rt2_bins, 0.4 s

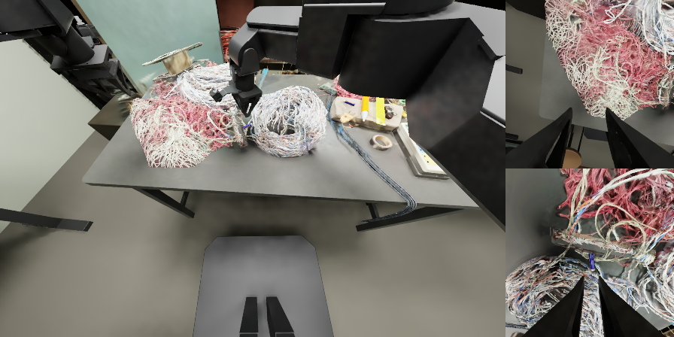R 641 50 74, 0 2 -100, 89 46 1, 20. L 599 395 178, 17 2 -99, 19 -98 1, 49. Base. Camera 219 27 396, 51 1 -86, -1 -100 -1

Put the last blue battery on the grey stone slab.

0 128 126 125 126 128 127 201 128 128 128 128 128 128 128 128 128 128
